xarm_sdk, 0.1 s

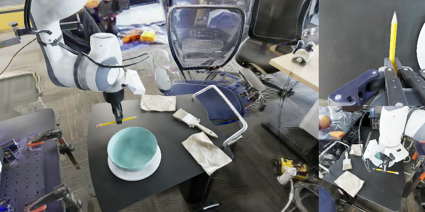R 412 153 56, -2 -3 -100, -8 -100 3, 6. Camera 338 -420 654, 29 67 -68, 92 -40 0
arm.set_servo_cartesian([411.7, 152.6, 56.1, 178.2, 0.7, -4.7])
arm.set_gripper_position(60)

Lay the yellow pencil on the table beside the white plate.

arm.set_servo_cartesian([418.5, 159.3, 17.3, 179.7, 0.0, 0.9])
arm.set_gripper_position(0)
